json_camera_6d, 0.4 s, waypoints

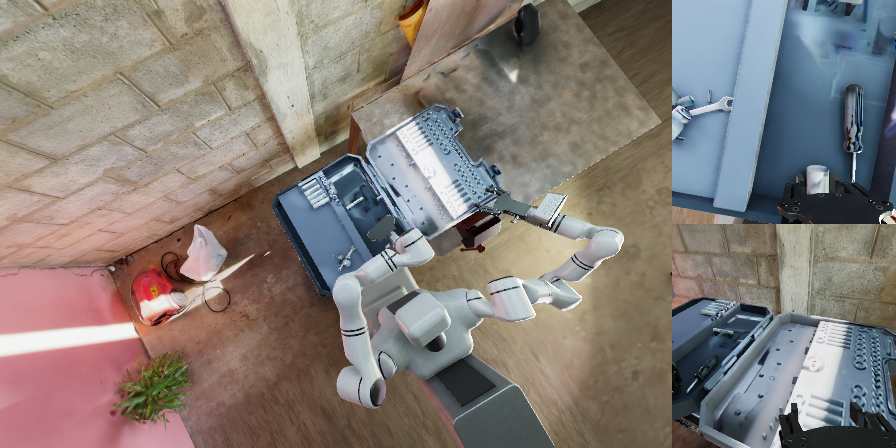R 502 -88 937, -66 -40 64, 60 -79 12, 62. L 204 92 1040, 0 13 99, 75 -65 8, 35. Camera 1086, 0 -12 -99
{"right": {"position": [0.502, -0.088, 0.937], "rotation": [-0.457, -0.464, -0.759, 0.599, -0.791, 0.123], "gripper": 0.062}, "left": {"position": [0.204, 0.092, 1.040], "rotation": [-0.660, -0.745, 0.098, 0.751, -0.655, 0.085], "gripper": 0.035}}

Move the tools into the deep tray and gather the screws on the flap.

{"right": {"position": [0.502, -0.088, 0.937], "rotation": [-0.457, -0.464, -0.759, 0.599, -0.791, 0.123], "gripper": 0.062}, "left": {"position": [0.205, 0.085, 0.993], "rotation": [-0.660, -0.745, 0.093, 0.751, -0.656, 0.078], "gripper": 0.030}}
